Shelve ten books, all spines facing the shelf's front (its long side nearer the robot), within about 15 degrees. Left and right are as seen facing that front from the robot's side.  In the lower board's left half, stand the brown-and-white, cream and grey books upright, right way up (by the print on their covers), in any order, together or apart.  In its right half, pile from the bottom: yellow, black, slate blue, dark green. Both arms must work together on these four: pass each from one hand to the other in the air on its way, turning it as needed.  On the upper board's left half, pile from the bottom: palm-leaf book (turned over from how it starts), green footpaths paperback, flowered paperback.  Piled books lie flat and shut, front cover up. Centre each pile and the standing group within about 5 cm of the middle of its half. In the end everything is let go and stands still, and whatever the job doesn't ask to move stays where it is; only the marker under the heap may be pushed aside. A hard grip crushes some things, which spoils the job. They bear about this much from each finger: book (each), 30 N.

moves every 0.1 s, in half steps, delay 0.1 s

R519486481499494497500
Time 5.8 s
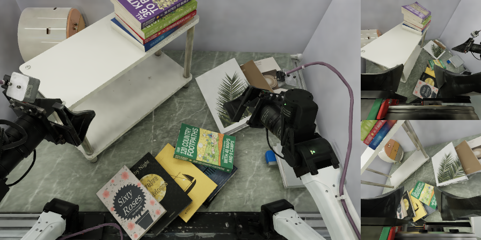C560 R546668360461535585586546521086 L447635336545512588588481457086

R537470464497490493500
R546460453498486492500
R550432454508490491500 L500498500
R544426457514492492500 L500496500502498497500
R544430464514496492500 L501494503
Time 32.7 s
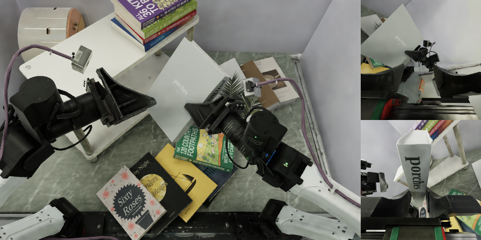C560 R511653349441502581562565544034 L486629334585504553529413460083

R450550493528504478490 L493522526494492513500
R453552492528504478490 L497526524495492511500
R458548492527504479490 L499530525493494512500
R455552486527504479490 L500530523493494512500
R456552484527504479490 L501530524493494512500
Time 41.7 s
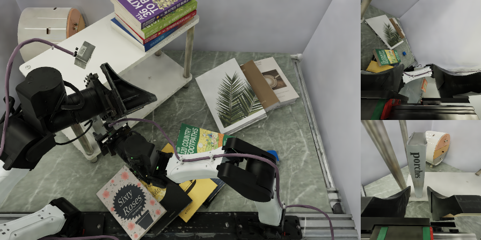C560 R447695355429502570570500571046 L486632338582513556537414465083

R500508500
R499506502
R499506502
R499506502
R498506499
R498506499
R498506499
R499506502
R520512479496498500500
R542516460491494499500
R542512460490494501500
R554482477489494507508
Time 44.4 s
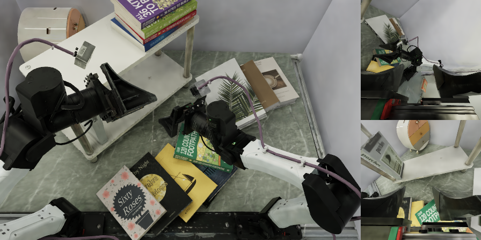C560 R500693368429522567570533563078 L486632338582513556537414465083

R580512500472492506507
R580512496472492506505
R551514490478490505500
R552512488478490505500
R557512488479490508500
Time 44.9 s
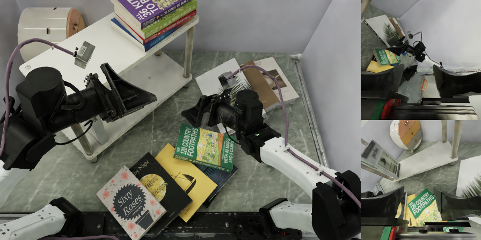C560 R517692372430526566570543557085 L486632338582513556537414465083

R576510495476492509500
R558504494481494507500
R551504487483492508500
R552500485484490511500
R572494491483494513500
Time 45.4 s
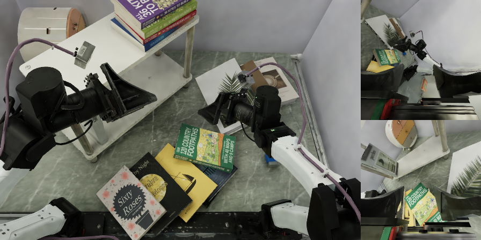C560 R531694373429530564568553550085 L486632338582513556537414465083

R560494495487496509500
R551492490488492511500
R551488490490490513500
R571486495490492515500
R558486498494494510500
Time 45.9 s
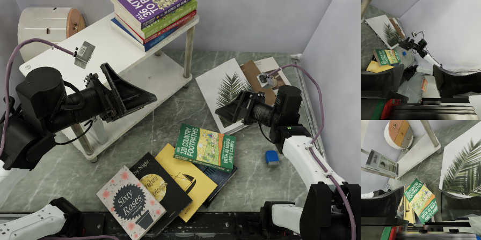C560 R546695374431531566567563540085 L486632338582513556537414465083

R553494495493490512500
R553500491492490514500
R571502492489492517500
R558498494492494514500
R552500492494492517500
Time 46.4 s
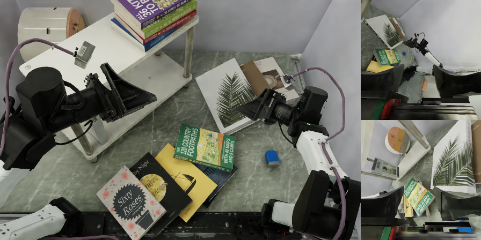C560 R560696375433531567564569533085 L486632338582513556537414465083

R552504492496492518500
R571510495495496523500
R559506497496496518500
R549512500496494521500
R545520504498494522500
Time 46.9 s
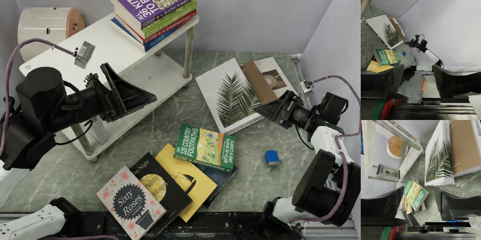C560 R573700376433529569559577525085 L486632338582513556537414465083

R556530509497498527500
R552528507498500522500
R532524508500496519500
R516516512505492515500
R509516515505492515500
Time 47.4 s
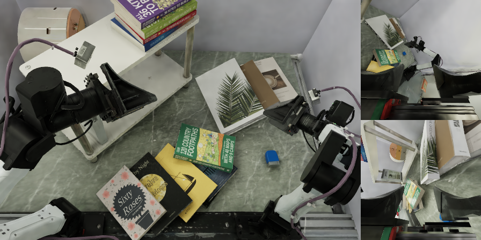C560 R582709377432526569549586516085 L486632338582513556537414465083

R509516513502492515500
R508510510503494514500
R506504509503494514500
R507500507503496514500
R507502507501496513500
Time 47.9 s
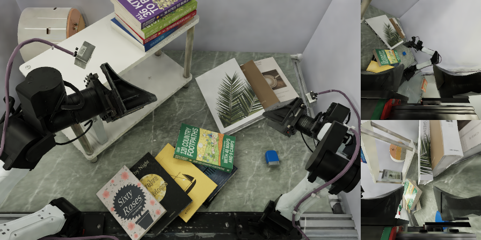C560 R582714379431525568546588514085 L486632338582513556537414465083

R507502507500496514500
R506504506500496514500
R506498506501496513500
R505492503503496511500
R503486502505496510500
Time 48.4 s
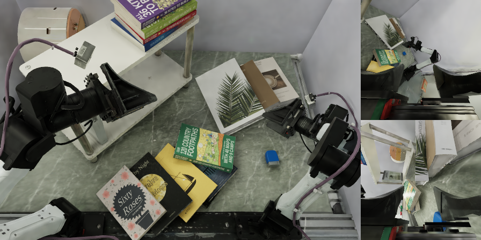C560 R583717379431525568544589512085 L486632338582513556537414465083

R504486500505494510500
R504486500505494510500
R503488499504494509500
R501490498502496508500
R498492496501496506500
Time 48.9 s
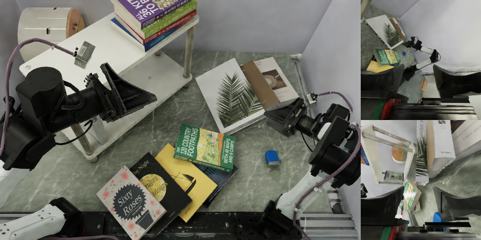C560 R584716380430522567541590513085 L486632338582513556537414465083

R496496495
hold
hold
hold
hold
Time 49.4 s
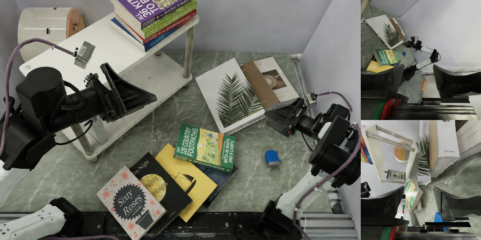C560 R583715380428520566539591514085 L486632338582513556537414465083

hold
R499504506501502498500
R494506510503502499500
R487508509
R478514505
R471518508498504503500
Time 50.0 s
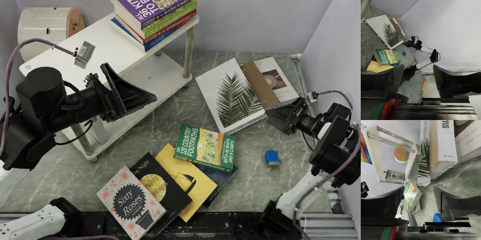C560 R584715381429519568540590517085 L486632338582513556537414465083

R467518515
R464516524
R467516531496506500500
R468518529494506499500
R469520523494506499500
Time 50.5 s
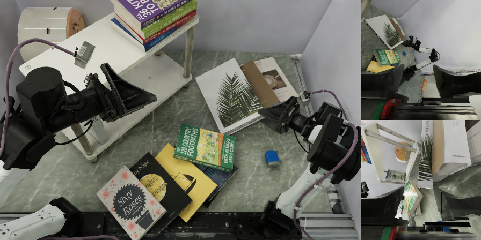C560 R578717383427517566538591518085 L486632338582513556537414465083

R476520516493506500500
R485516509493508500490
R491512506494508499490
R493510503495508497481
R494508501495506497486
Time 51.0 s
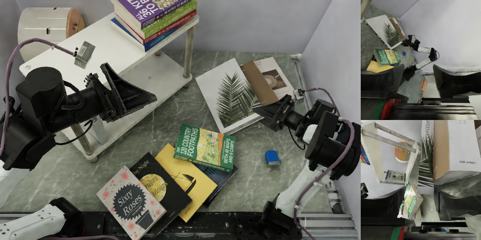C560 R575718386427517566537591518074 L486632338582513556537414465083

R494512501497506498481
R496516502497506498485
R498520503497506498481
R499524502497506498483
R501524503496506500481
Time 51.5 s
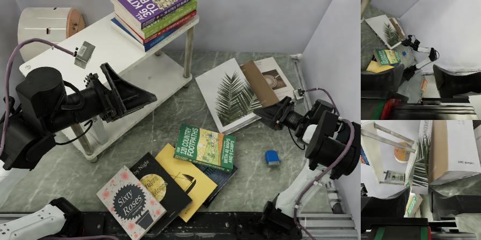C560 R575719386427517566537591517045 L486632338582513556537414465083

R501522503497506498481
R499518502497506498481
R497514501497504498490
R497510501497504498490
R497510501497504498490
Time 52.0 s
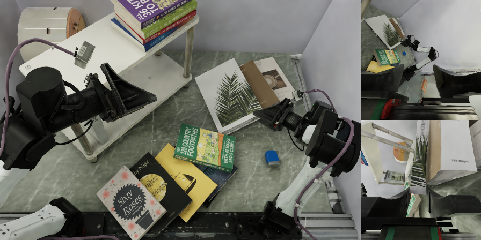C560 R575720386427518566537591517038 L486632338582513556537414465083

R497510501497506498490
R497510501497504498490
R497510501497504498490
R499510502497504498490
R499508502
R499506502
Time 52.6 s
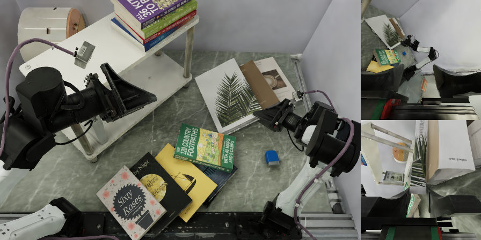C560 R575721386428519567538591516038 L486632338582513556537414465083

R501502503
hold
hold
hold
R499486487493500503490 L500508493503502502500
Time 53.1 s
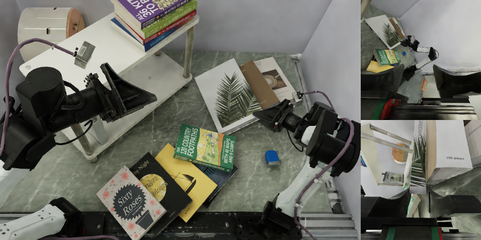C560 R575722386428519567538591515037 L486632338582513556537414465083

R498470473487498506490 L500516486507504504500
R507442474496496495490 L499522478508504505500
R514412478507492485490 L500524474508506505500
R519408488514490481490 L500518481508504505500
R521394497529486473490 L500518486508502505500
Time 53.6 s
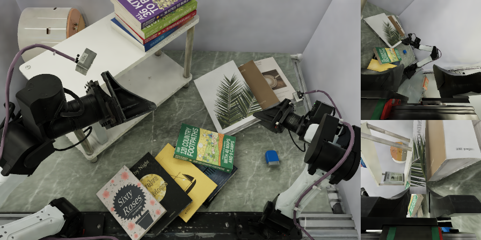C560 R575717384429525566541591510037 L486635335583513554538416462083

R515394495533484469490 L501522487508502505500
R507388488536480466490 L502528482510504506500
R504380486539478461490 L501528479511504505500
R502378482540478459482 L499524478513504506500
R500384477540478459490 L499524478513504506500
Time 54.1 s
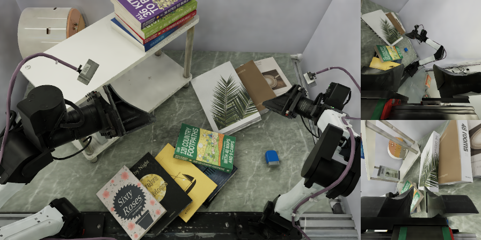C560 R579700385430528565558576529023 L486639330585514551539418458083

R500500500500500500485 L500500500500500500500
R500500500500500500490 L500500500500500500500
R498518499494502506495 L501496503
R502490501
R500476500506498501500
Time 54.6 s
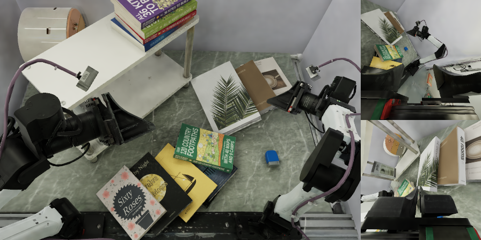C560 R580697385431531565563570534000 L485640327586513550539420455083

R500476500506498501500
R500474500506498501496
R503492495503500514520
R508508491502502527522
R510532480496504537540
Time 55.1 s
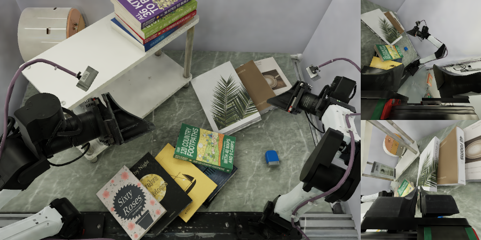C560 R580697385431531566563570533011 L485640327586513550539420455083

R514554471489506545523
R511560471486506545537
R506550475488504542523
R501532479493502534516
R493518484497498527523
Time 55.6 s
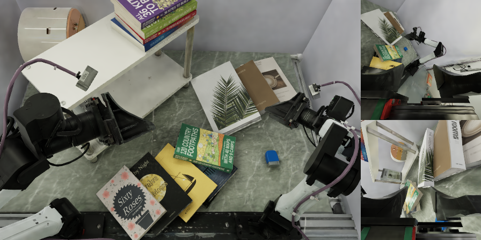C560 R583710381431522569547586519064 L485639327586513550538419455083

R487514487498496522522
R484514488497494520516
R482516487496494518500
R481514486495494516500
R479514485495494516500
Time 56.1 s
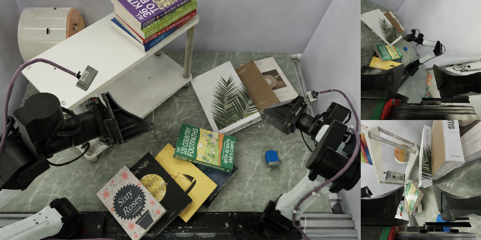C560 R582713380430519569541590516086 L485639327586513550538419455083

R481514486495494516500
R481514486495494516500
R481510486496494514500
R482504487498494511500
R487500487501494510500
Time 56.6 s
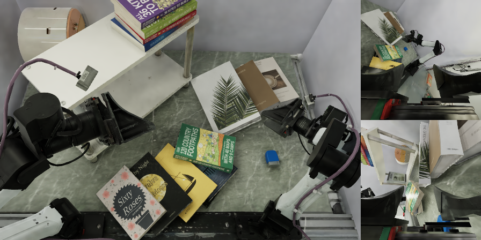C560 R581715380430519569537592513086 L485639327586513550538419455083

R489500488502492508500
R487500487500492507500
R487502487499492509500
R489502488500494507500
R490502489499496506500
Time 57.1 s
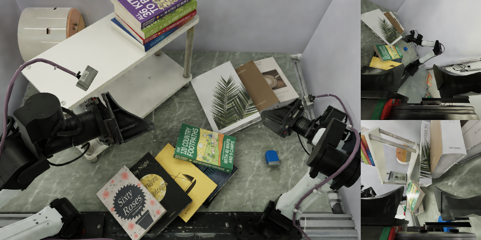C560 R580715379429517568535593514086 L485639327586513550538419455083

R494502494
hold
hold
hold
hold
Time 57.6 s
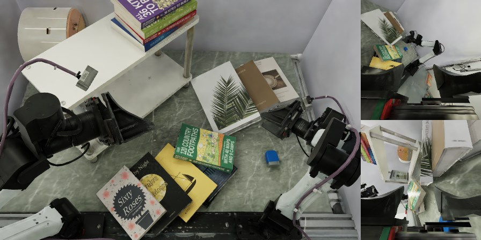C560 R579715378427516567533593514086 L485639327586513550538419455083

R503514502494504491500
R503528502488508485500
R506526506489510484500
R510518514493512481500
R503510525498510485500
R493506534500510486500
R482504541502508489500
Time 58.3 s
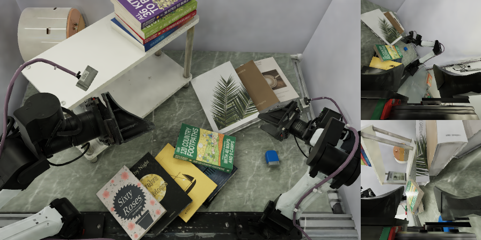C560 R578718379429522567537593509086 L485639327586513550538419455083

R478508543501510491500
R489510536500510493500
R492512532499510494500
R492514528499510494500
R489514526498508496500
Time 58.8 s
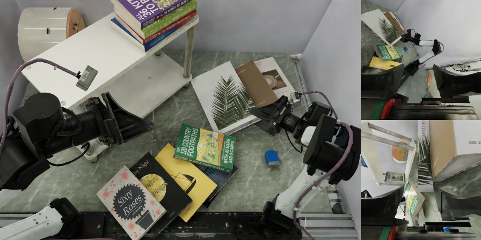C560 R572719383429522566538592510086 L485639327586513550538419455083

R492512521498508496500
R498506515495508497492
R503500511495510497492
R504494509495510497481
R502486508498508496485
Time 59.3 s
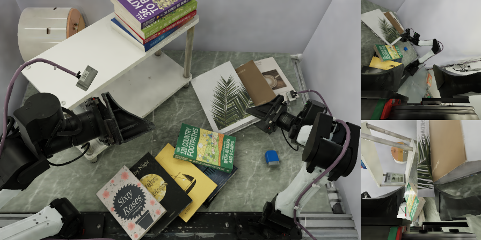C560 R569720385428523566537593508077 L485639327586513550538419455083

R505486508498508496481
R507484507499508497485
R507482507499508497481
R509482508501508498481
R509482508502508497481
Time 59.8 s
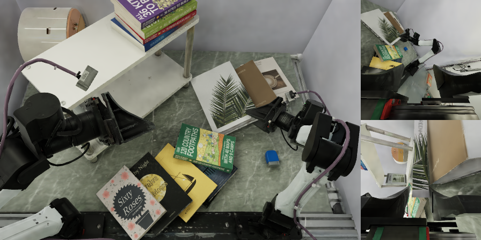C560 R569720385428523565535593505046 L485639327586513550538419455083

R509480508502508497481
R509482508502508497481
R507484507502506497490
R504488505502504497490
R502494501501502498490
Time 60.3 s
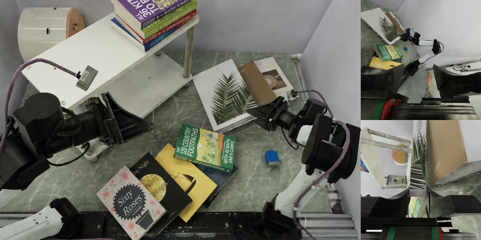C560 R569718386430524567536593504037 L485639327586513550538419455083

hold
hold
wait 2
R509492494496498502490 L499510497502500504500
R518486486492496505490 L499522494505500508500
R526460481498492503490 L496530491505500510500
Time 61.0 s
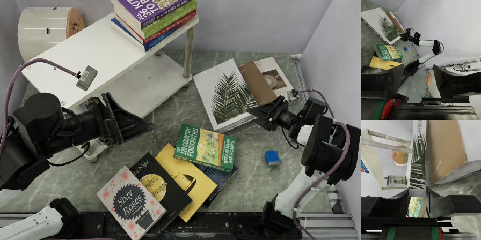C560 R569718385431525567536593503037 L485639327586513550538420455083

R534434479504490500490 L497538489506502513500
R534416472520488494490 L500546493505500515500
R526404462535484489490 L499544494505500515500
R514418462535482489490 L499540497503500514500
R500426458541480488490 L498542499503500514500
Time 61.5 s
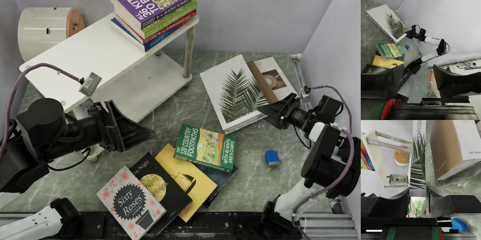C560 R576707381431525568540591507037 L485643325586516549541423452083

R489430453546478484490 L498544496503500514500
R480430457550476480490 L498550492505502515500
R470432460554474475490 L499554490504502517500
R467442465553472476490 L498552492506502518500
R466452467550472477490 L497550493506502518500
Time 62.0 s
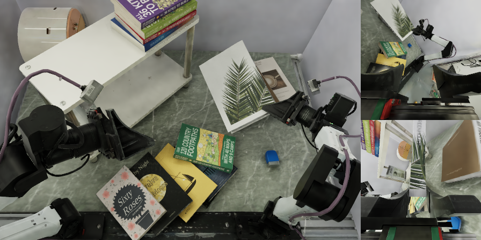C560 R574692375428516568552577537037 L485647322586519547544427449083

R466458467550472477490 L497550493506500518500
R463458465550472477490 L495552492506500518500
R465456462550472477490 L495552492507502516500
R468458461550474477490 L494552494507500516500
R470460460550476477490 L493552496507500516500
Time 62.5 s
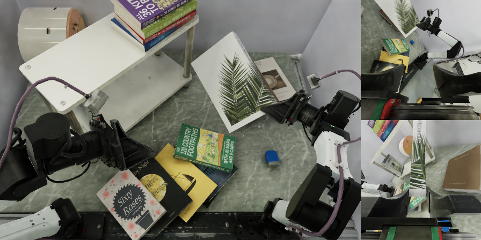C560 R570685370424510564558556560037 L484652320586523546548431446083

R473460460551476478490 L495550492507502516500
R470462460550478477490 L496550495506502518500
R472466461550480477490 L496550495506502518500
R470468465548482476490 L495550492506502518500
R469470467546482475490 L494552494507502516500
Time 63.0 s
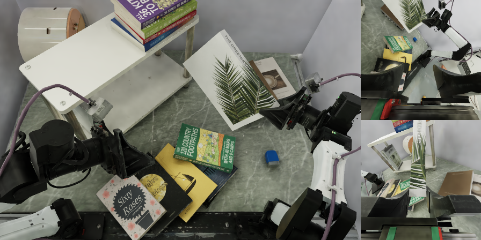C560 R566676364420505560559524577037 L484658318585527545550436442083

R470470472546484475490 L493550493507502516500
R473474476540484478490 L493546496505500515500
R478478482532486482490 L495540497506500513500
R485490490521488489490 L496534500504500512500
R490490494517490492490 L495534504504498509500
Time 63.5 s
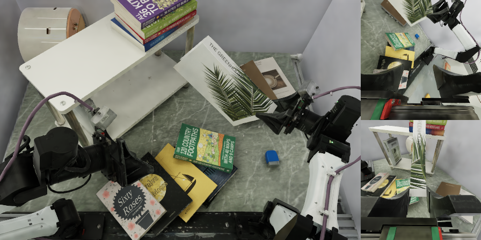C560 R561670358417503556555494583037 L483663315585531543552440439083

R489488495517492492490 L495532504504498509500
R488484493520492491490 L496532502504500509500
R486482492520490491490 L497530501504500509500
R490484494520492491490 L497530498504500509500
R492492497514492492490 L497532498502500508500
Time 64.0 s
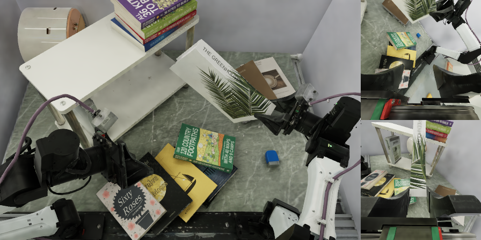C560 R559667356416502554553482583037 L483665315584532544554442439083

R494496501510494495490 L497528501502500508500
R496500502507494497490 L498526503502498508500
R498500503503494499490 L498522503502498508500
R500502504 L498522503500498507500
R500502504 L498522503500500507500
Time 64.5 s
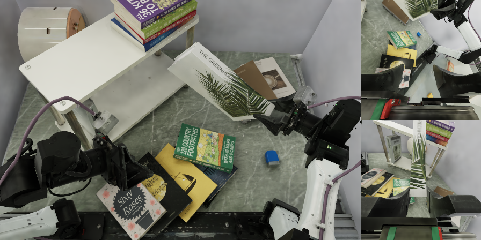C560 R558666356415502553551476583037 L483666315584533544554443438083

R500502504 L500520504
R500502504 L498514503
R500500504 L499506502
hold
R500494500
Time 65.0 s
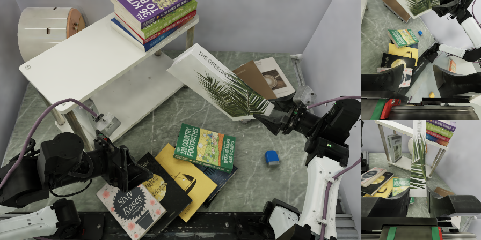C560 R558667356414502551549476584037 L482668315583535543556445437083

R500494500
R500494500
R502496501
hold
hold
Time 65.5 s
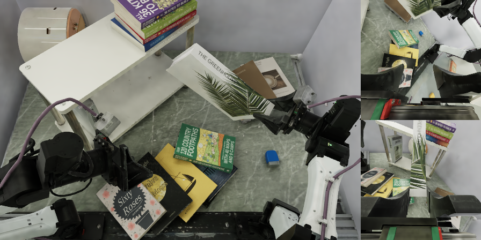C560 R558666356414502551549476584037 L482668315583535544556445438083

hold
R492486495514498492490 L500510496501502503500
R482472487528494485490 L498518492504502505500
R472456485543490477490 L497526489505502508500
R467442484552488473490 L496526488506504509500
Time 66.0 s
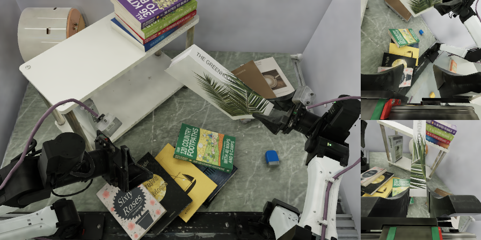C560 R557665356413502549547471583037 L482670315583537543556446437083

R468440492554486475490 L492520490507502507500
R471448498551484478490 L489518495509500508500
R468454510551482478490 L489520495509500508500
R464456520553478479490 L490522494509500508500
R455460526552478481490 L489524495508500510500
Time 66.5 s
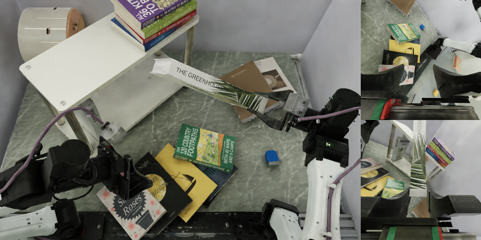C560 R549654353408501538530441575037 L482675312582540540557450434083

R452466531548478483490 L489526495508500510500
R442466525549478486490 L489524495510500511500
R433456520552480485490 L489524495511500509500
R454464514541490490490 L489514498507500507500
R451464514540494492490 L488514500508498505500
